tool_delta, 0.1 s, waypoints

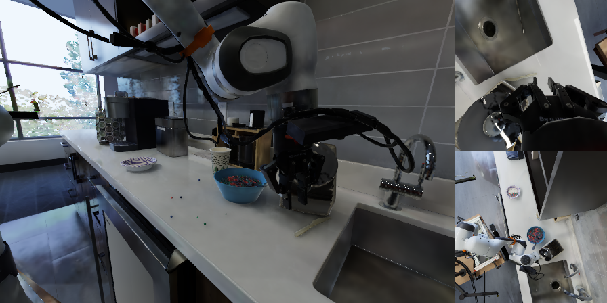R 146 182 352, 15 99 2, -94 15 -32, 35. Camera 433, 1 23 97, 100 -3 0

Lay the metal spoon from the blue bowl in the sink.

R465507478499500499499
